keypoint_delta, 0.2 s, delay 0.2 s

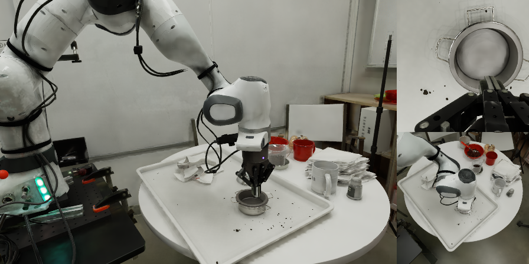R 147 408 661, 2 100 2, 93 -3 37, 1. Camera 485, -2 29 96, 100 7 0

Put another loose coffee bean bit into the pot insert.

R492508523498500497489501497
